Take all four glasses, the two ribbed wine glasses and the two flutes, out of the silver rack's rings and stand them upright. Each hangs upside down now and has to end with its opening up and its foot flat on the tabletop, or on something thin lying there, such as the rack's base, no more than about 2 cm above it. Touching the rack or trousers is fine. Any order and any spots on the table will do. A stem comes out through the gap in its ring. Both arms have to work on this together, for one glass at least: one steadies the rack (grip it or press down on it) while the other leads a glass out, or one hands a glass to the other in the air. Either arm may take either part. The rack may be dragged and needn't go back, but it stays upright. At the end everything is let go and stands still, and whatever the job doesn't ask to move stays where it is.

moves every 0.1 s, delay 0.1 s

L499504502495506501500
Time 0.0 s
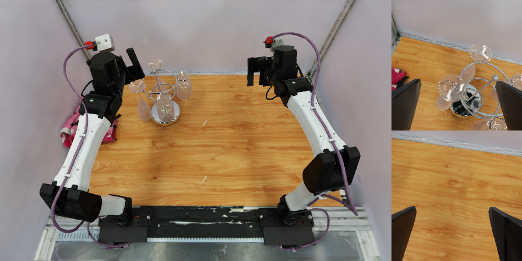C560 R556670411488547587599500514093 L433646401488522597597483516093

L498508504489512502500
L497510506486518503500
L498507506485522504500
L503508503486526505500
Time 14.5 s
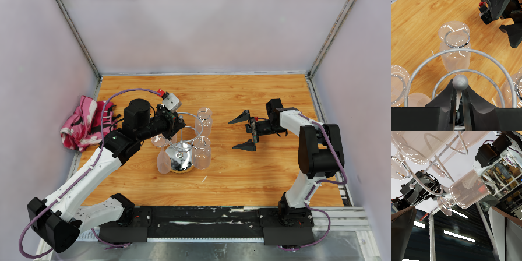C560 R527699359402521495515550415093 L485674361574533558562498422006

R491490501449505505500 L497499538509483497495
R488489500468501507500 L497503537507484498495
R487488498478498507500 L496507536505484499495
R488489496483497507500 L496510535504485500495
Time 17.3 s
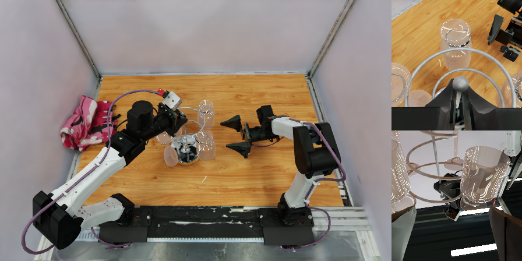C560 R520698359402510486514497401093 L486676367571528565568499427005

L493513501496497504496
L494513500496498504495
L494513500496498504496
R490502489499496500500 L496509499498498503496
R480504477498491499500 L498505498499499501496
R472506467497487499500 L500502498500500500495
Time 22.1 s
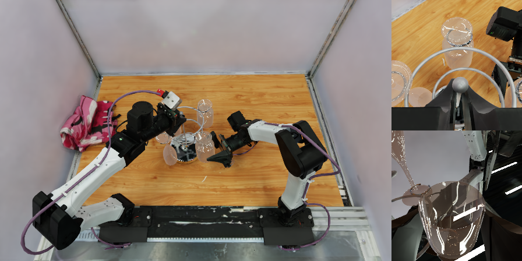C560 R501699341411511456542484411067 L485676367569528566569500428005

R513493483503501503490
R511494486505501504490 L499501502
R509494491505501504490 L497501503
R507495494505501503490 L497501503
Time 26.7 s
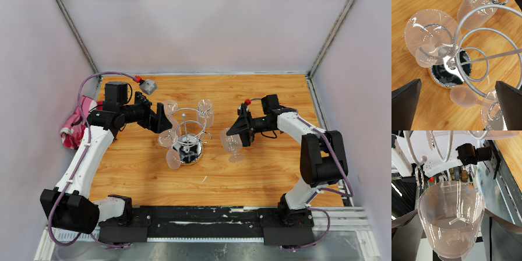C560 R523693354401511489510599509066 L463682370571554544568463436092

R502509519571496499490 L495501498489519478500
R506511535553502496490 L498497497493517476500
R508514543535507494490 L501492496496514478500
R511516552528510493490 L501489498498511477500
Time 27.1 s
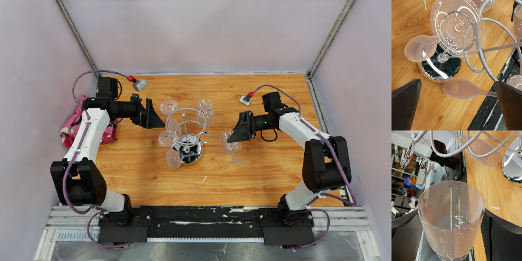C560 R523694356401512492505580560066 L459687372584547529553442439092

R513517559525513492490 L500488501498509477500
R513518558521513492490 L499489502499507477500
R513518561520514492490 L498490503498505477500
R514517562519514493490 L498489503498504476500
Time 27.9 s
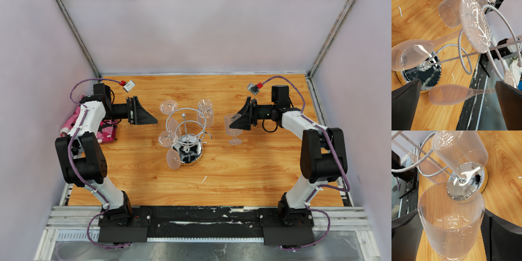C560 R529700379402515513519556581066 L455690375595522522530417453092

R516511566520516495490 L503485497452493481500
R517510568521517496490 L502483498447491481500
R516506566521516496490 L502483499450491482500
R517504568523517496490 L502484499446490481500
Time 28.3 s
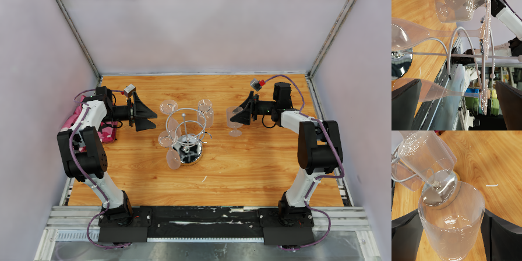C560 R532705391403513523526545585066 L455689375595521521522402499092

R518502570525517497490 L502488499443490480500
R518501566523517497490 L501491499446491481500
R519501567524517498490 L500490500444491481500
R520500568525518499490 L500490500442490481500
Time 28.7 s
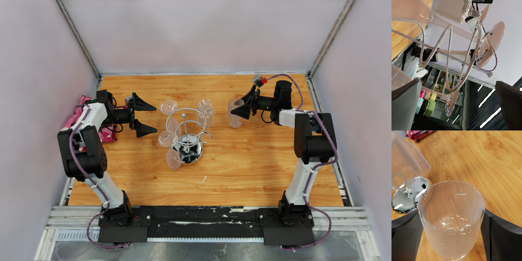C560 R535709404405509531532532589066 L456689375596520521508413549092

R519497564524517499490 L500491499447491482500
R520499565525518500490 L500492499444490482500
R521499565526518500490 L500488500443490481500
R520497562525517501490 L499487499449491483500
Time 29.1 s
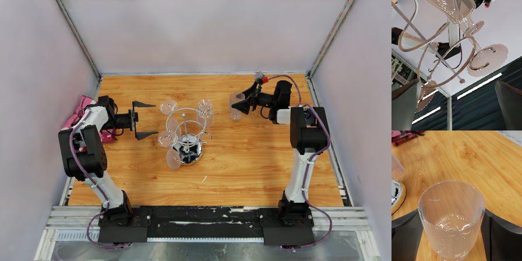C560 R537712416407503537537518591066 L456691375596520520491453588092

R518504553521516501490 L497492508461493484500
R516507542517515501490 L495495516475494486500
R514508536515514501490 L495501520482495487500
R513502531512513501490 L496502516489497489500
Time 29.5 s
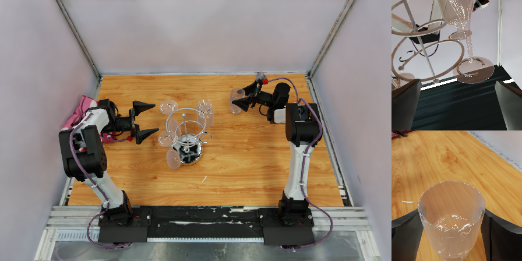C560 R539718423409498540540508591066 L455691378596519521482484597092

R513499529511513501490 L496504514491498489500
R513497527509513501490 L496502512493499490500
R513499526508513501490 L497500511494499490500
R513501525507513502490 L497499510495499491500
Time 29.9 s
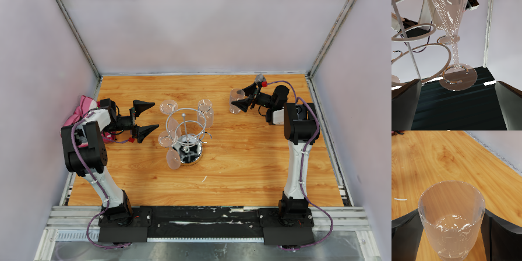C560 R539719424409496540540504591066 L455696382596517522479495598092

R513501525506513502490 L497495509497499491500
R513503525505513502490 L497495508498500491500
R513504524504513501490 L497496507497500491500
R513506524503513501490 L497497507497500491500
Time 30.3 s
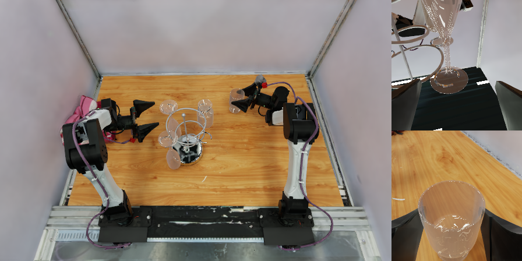C560 R539719424409495540540502592066 L454698385596516522477500597092

R513506524503513501490 L498493507499500492500
R513506524503513501490 L498489505501500493500
R513506524503513502490 L499489502501501493500
R513506523503513502490 L499490500501501493500
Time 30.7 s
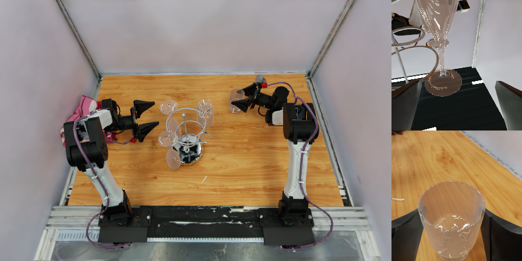C560 R539719424409495540540502592066 L454699386596515523476502597092

R513506523502513501490 L499490500501501494500
R512506521501513502490 L499489500502501494500
R510506517499511501490 L499490500502501495500
R508505514499509501490 L499492500501501496500
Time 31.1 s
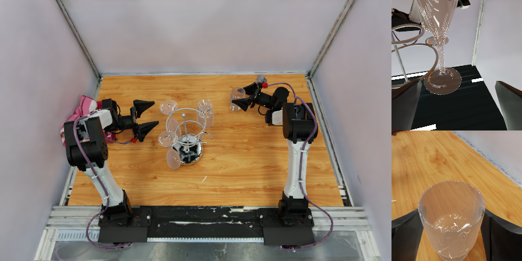C560 R541720428411493545545499589066 L453697387597512523477502597092

R506505510499507501490 L499495500
R505505507498506500490 L500498499
R504505505498505500490
R503505503498503500490
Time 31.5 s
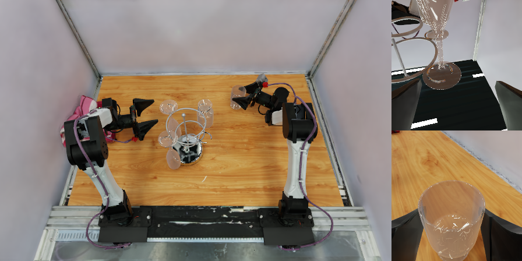C560 R542720430413492549549499587066 L453696387597509522478502597092

R502505501
R501505499
R500505498
R500505498
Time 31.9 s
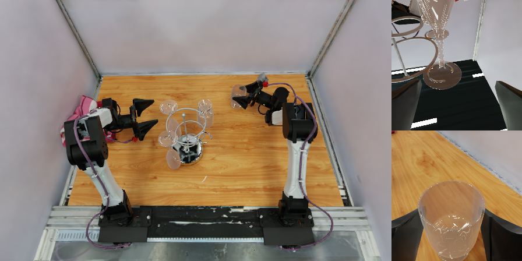C560 R542720431414492551551499586066 L453696387597509522478502597092

R500505498
R500505498
R500505498
R500505498498499500528 L514503494501504500460
R500505498498499500528 L528504489501509500460
R500505498498499500526 L535505486501511500471
R498497498 L540505487501513500500
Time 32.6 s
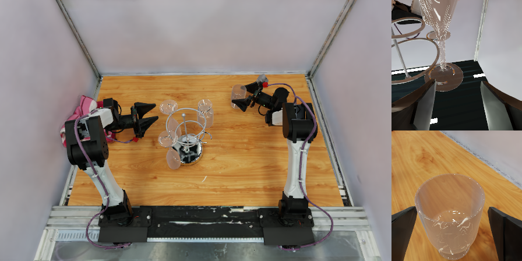C560 R543724431415495552552504586093 L458696385598509517483502598053

R496488498504498500500 L538505492502512500500
R506482492503501499500 L532506497502510500500
R517477485501503498500 L527504501502509500500
R526467481499505496500 L520501504502506500500
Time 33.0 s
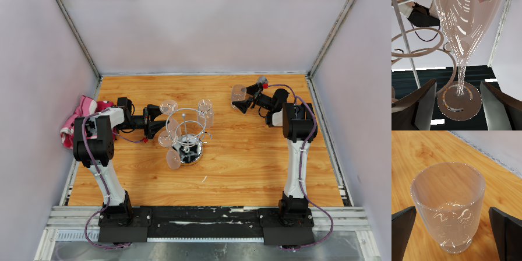C560 R544727428415498552552508585093 L468698382599509506494502600053

R533449485501507494500 L514500504502505500500
R526447491503505494500 L510500501501503500500
R518451488500502494500 L509500502
R512462483494500494500 L508500500501503500500
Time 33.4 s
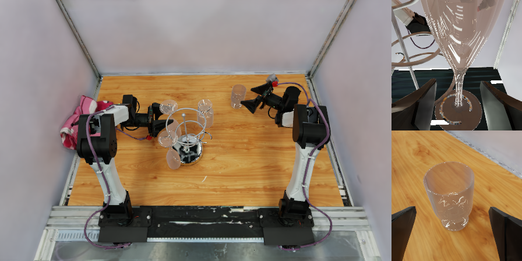C560 R554714425419501559559504581093 L471698383600509503497500600053

R503473475485496496500 L507501500
R496474471481493498500 L506501499
R486477468479489501500 L505501499
R479479468477486503500 L505501498
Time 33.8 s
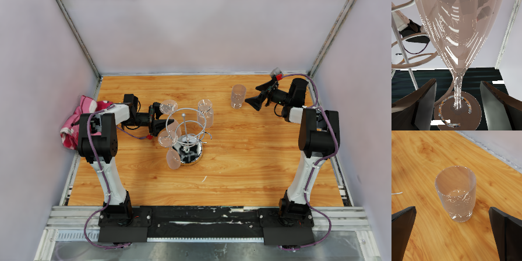C560 R555709419419514556558516580093 L471698383600509502498499600053

R475478466477484505500 L505500499
R473475464478483506500 L505500500
R468471460478482508500 L503500500
R466468458479481509500
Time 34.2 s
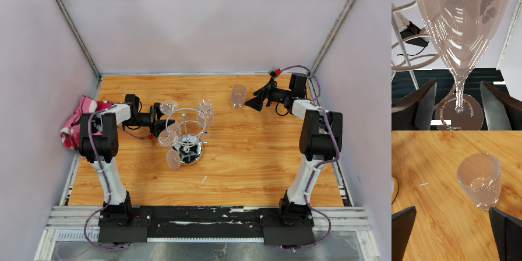C560 R552709412413524544550538578093 L473698383600509500500499600053

R466465457480481510500
R467465457480482511500
R468466457479483513500
R468469456478483514500
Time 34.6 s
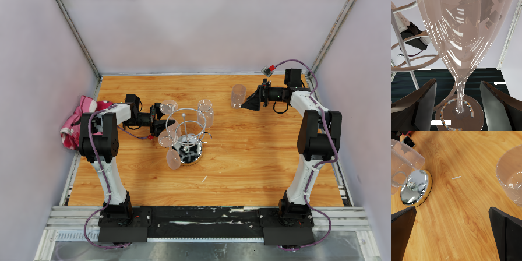C560 R544703403407527527538556574093 L473698383600509500500499600053

R469471457477484515500
R469473459476485516500
R476479468458493517500
R483482478441501516500
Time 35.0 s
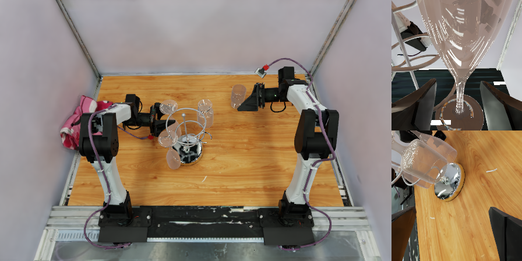C560 R537699393403523511525574562093 L473698383600509500500500600053

R490483487427508515500
R493482492419511514500
R494479495417513514500
R494480497414514514500
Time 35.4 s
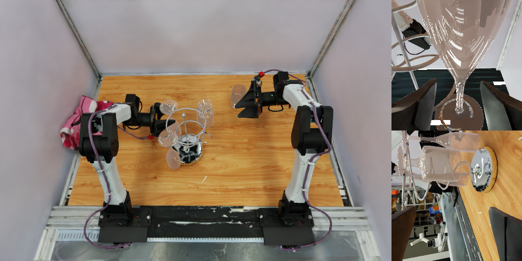C560 R536700390403523506523597498093 L473698383600509500500500600053

R495482498413514514500
R496483500413514513500
R498482502414515513500
R499482503414515513500
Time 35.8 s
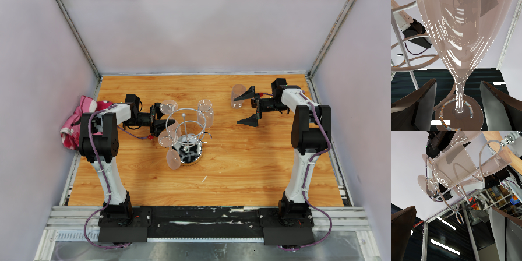C560 R534700389403522504512565425093 L473698383600509500500500600053

R488483502432509511500
R479478502454502511500
R473476501473497511500
R475475498485496510500
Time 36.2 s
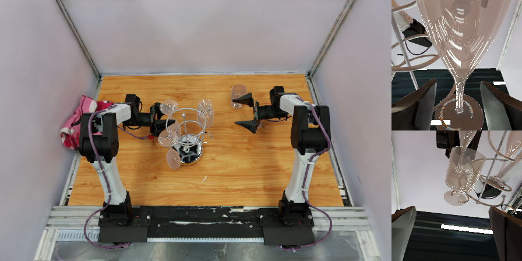C560 R531703389402521501502514401093 L473698383600509500500500600053

R478479497489496510500
R483482499491496509500
R484483497491496509500
R483483496492495509500
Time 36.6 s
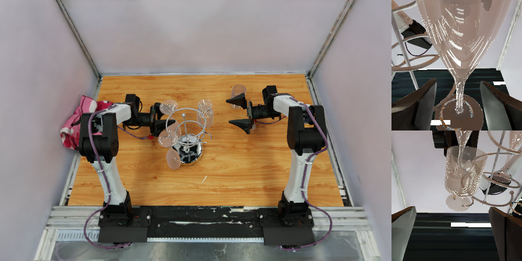C560 R526702389402519497504506400093 L473698383600509500500500600053

R484484498492496509500
R486486499493496508500
R487487499493496508500
R487489497492496508500
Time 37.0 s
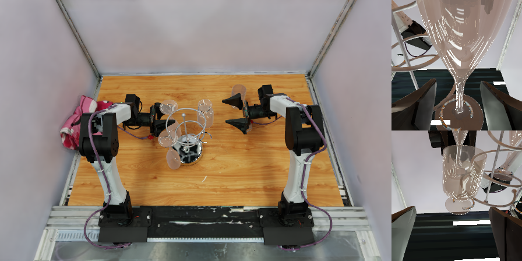C560 R523702388402518494506502400093 L473698383600509500500500600053

R489489498493496508500
R491487499494497508500
R494488498495497508500
R496487499496498507500
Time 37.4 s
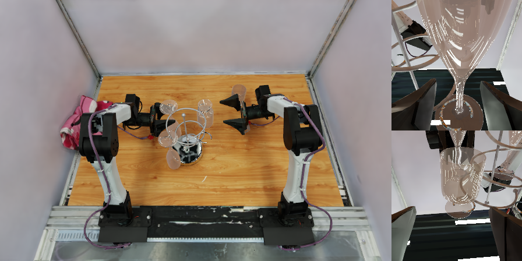C560 R521702389402517493507499400093 L473698383600509500500500600053

R496488498496497507500
R496488498496497507500
R496489498497498506500
R497490498499498505500
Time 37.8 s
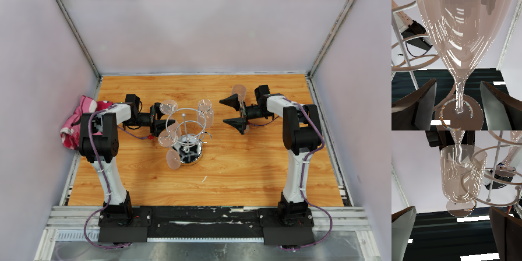C560 R520701388401513491509496400093 L473698383600509500500500600053

R499491498500499503500
R500494499
R501496500
R500497500
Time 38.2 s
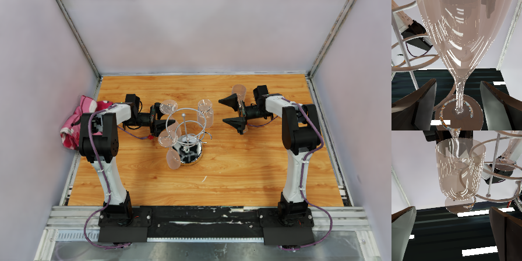C560 R520700388401510490510495401093 L473698383600509500500500600053

R500497500
R500498500
hold
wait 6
R486499497501496500500 L500500501499500500460
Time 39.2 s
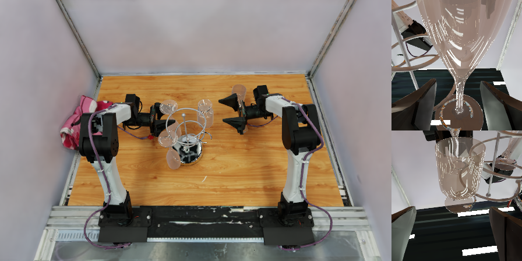C560 R520699388401510490510495401093 L473698383600509500500500600053

R471499494500492500500 L501500501500500500460
R462499492500490500500 L501500501500500500460
R459505490497489499500 L501500501500500500485
R462512491494490499500 L501500500500500500492
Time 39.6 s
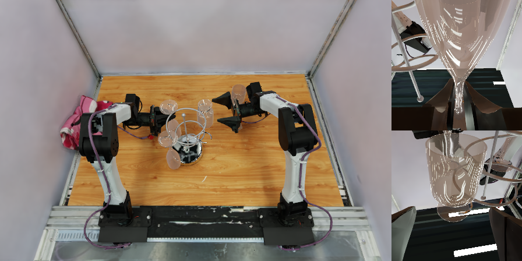C560 R510695384402510480520501402093 L473698383600509501499499600009

R470516496493492498500 L501501500499500500492
R476519498491494497500 L500501499499500500492
R483520499491496497500 L498495499499499500492
R488519499492497497500 L496490499
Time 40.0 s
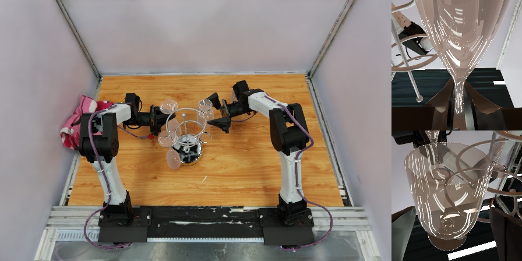C560 R501695382404510472528500404093 L473698384600509501499499600009

R491518500493498498500 L492488502499497501492
R493518501493499498500 L490486505500497501492
R495518501494499498500 L488486509502496501492
R497518502494500498500 L485486513502495501492
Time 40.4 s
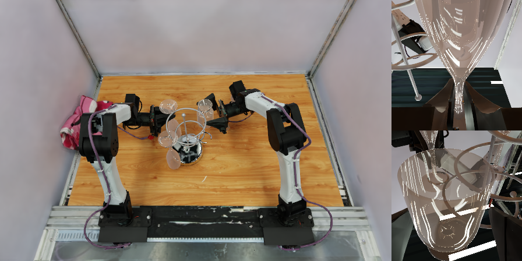C560 R499695382405510471529500404093 L472697384600508501498503600009

R498518502493500498500 L483487517504495501492
R498518502494500498500 L484487518504495501492
R498519502494500498500 L487489516504496502492
R499518501494500498500 L488495513502496501492
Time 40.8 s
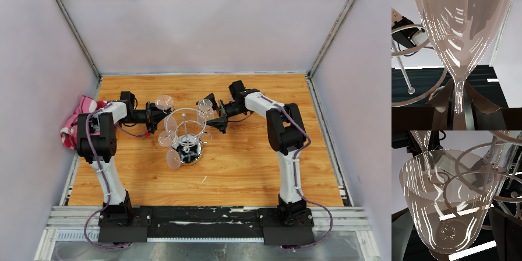C560 R499696382405510471529499404093 L468695388599508506494500600009

R499514500495500498500 L489497513501497501492
R500507499497500499500 L489498513501497501492
R500502499 L489498514502497502492
L489498512502497501492
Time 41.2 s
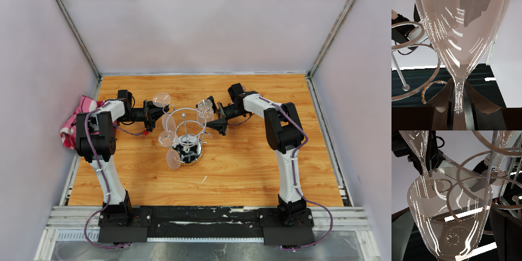C560 R499700382405510470529494405093 L466695390599508508492502600009

L490497512502497502492
L491497511502497502492
L493497509502498501492
L495498507502498501492
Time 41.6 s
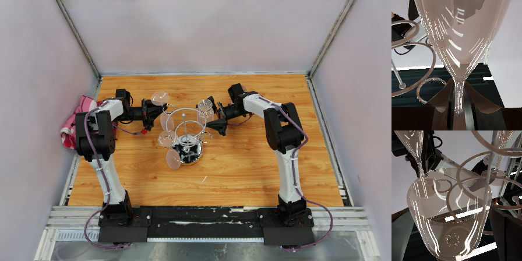C560 R499700382405510470529494405093 L464695392599508510490502600009

L495498506502499502492
L496498506
L496498505502499502492
L496499504
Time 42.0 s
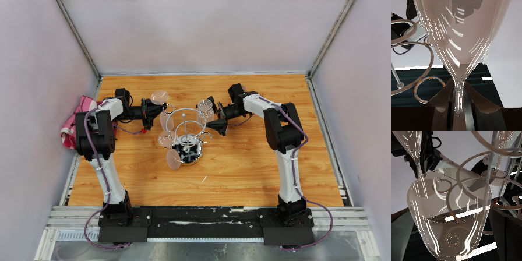C560 R499700382405510470529494405093 L464694393599509510490501599009

L497500502
L499499501
hold
hold
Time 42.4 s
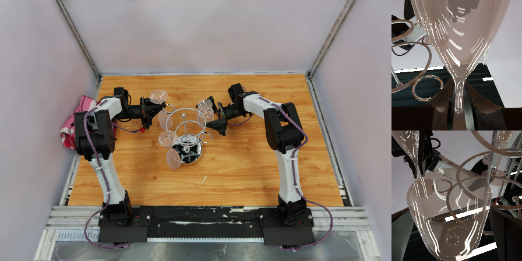C560 R499700382405510470529494405093 L463694393599510511489500599009

hold
R501499500500500500460 L493502510505498501492
R501500500500500500460 L485503521509496503492
R501499500500500500460 L477505532514495505492
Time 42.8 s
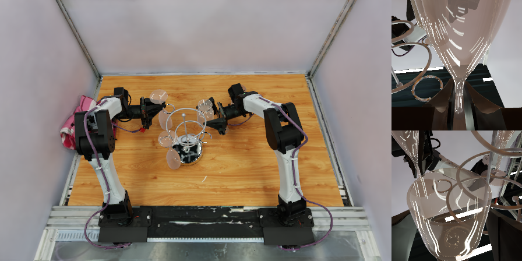C560 R499700382405510470529494405067 L462694395599510512488499599009

R501499501500500500460 L472507538517494507492
R501499501501500500460 L479506529515496506492
R501499501501500500460 L490505514532501508492
R501499502 L499502502550506511492
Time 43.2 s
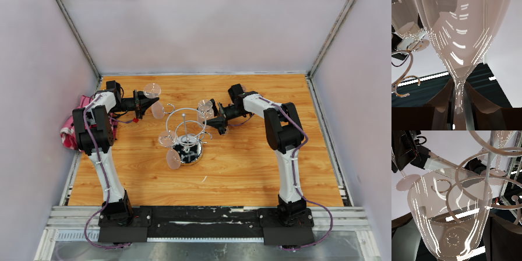C560 R499700382405510470530493405067 L454696406597514520483481597009

R504494503502501500490 L502500499567510514492
R507489503502502500490 L502499497577511515492
R511489506501504500490 L503501496581512516492
R514488509502504500490 L503503495583513516492
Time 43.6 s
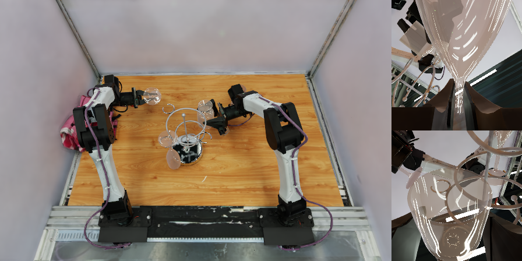C560 R499700381405510470530492405067 L453695406597515520498425566009

R518488513502506500490 L503503496584513517492
R521488515501507500490 L502504498586513517492
R521488516502507500490 L503505498585513517492
R518488514502506501490 L503501498587513517492
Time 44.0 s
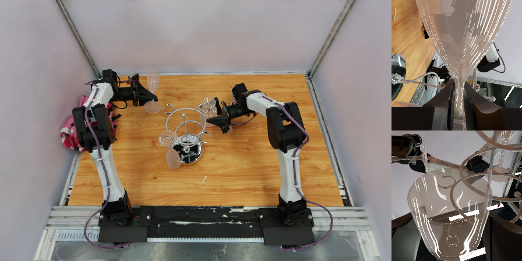C560 R504700386404511475525492403067 L453697406597515520516401497009

R514488510502504501490 L508502507574510516492
R511487508502503501490 L513504514560507515492
R509487506501503501490 L518507521548503514492
R508487506502502501490 L518509527542500513492
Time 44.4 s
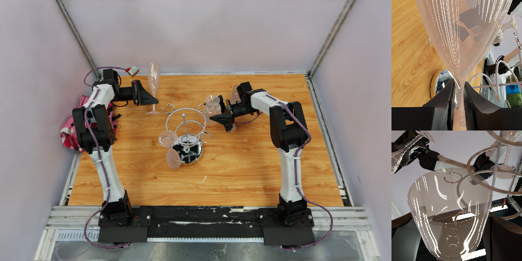C560 R506700388403511478522492403067 L454702407596517521526421445009

R506488505502502501490 L517509530538498510492
R505488504 L515505532536496508492
R505489504 L514500533536494506492
R504489503502501502490 L514498532536494505492
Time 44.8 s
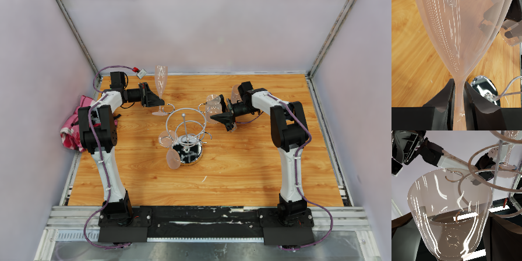C560 R507700388403511478521492403067 L459712414594520527534440427009

R504488503502501502490 L515497532536493503492
R504489503 L515496532536493502492
R503489502 L515501532535493500492
R502489501 L515508531534493499492
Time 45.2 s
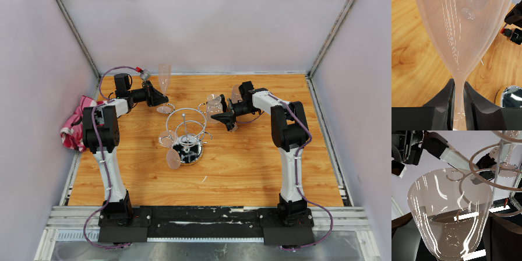C560 R508699389403511479520492402067 L462714421592514537539465415009

R500490500 L515513529533492497492
R500491499 L515512527533492496492
R500492498 L512509520529493496492
R500493498 L509504514524495497492
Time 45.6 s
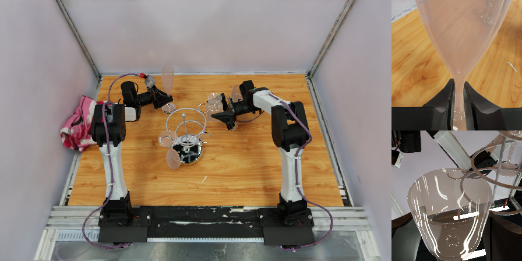C560 R508699390403511479520493402067 L466725428590504543543483411009

R500493498 L506497510520496497492
R500495499 L505495508516496497492
R500498499 L505495507511496498492
L505498506508497498492
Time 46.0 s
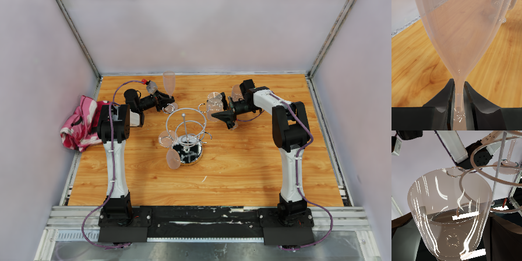C560 R508697389403511479520494402067 L466728430590497544544496410009

L505501504505497498492
L504504504504497498492
L504506503502497498492
L504509502501497498492
